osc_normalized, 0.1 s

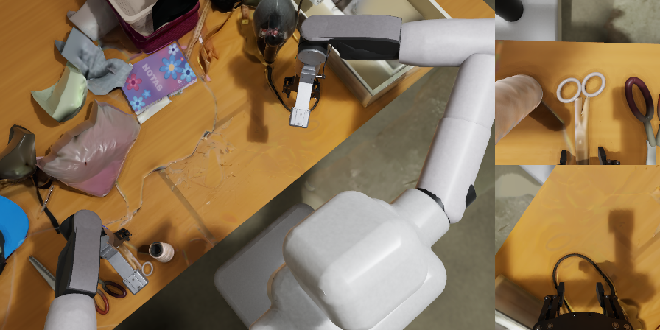R 388 -262 135, 0 0 -100, 78 63 0, 46. L 396 342 16, 0 0 -100, -6 100 0, 46. Camera 103 146 1241, 20 -16 -97, -63 -78 0

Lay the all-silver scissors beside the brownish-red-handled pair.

[0.000, 0.000, 0.000, 0.000, 0.000, 0.000, -0.30, 0.002, 0.003, 0.065, 0.000, 0.000, 0.000, -0.30]
